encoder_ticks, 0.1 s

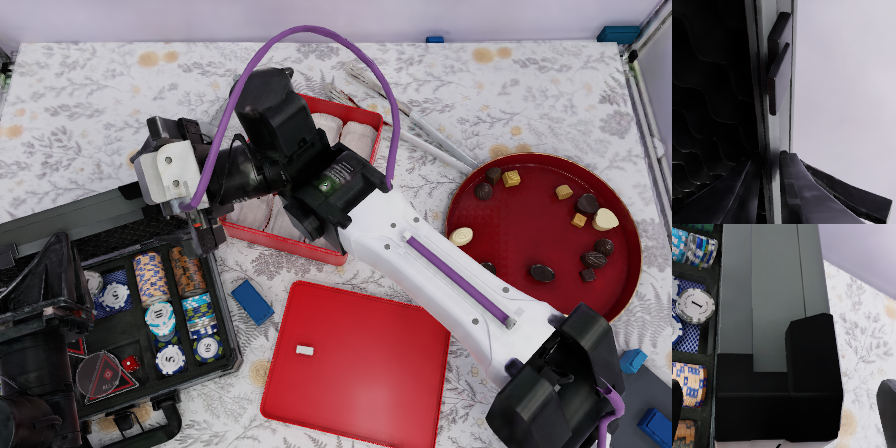R joints 41 130 115 -5 -57 -43, 370 195 237, -17 97 -18, 87 23 43, 88. L joints -17 40 18 22 -34 -90, 308 278 257, 96 29 1, -1 0 100, 8. Camera 146 -1 755, 34 -2 -94, -3 -100 1
2517,3525,3357,1987,1400,1563,88,1850,2506,2252,2301,1661,1023,8

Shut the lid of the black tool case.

2517,3525,3357,1987,1400,1563,88,1852,2509,2253,2299,1661,1024,42
